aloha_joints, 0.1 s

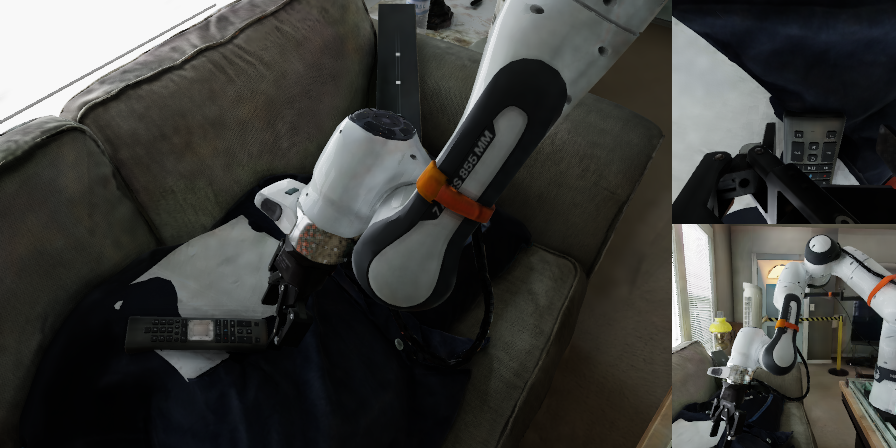R joints -30 47 35 -129 -29 179 -31, 554 174 168, 19 38 -91, -81 59 7, 75. Camera 213 398 818, 46 -48 -74, -72 -69 0
[-0.523, 0.828, 0.609, -2.243, -0.510, 3.125, -0.536, 0.85]

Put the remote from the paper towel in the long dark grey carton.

[-0.463, 0.932, 0.567, -2.157, -0.509, 3.164, -0.543, 0.86]
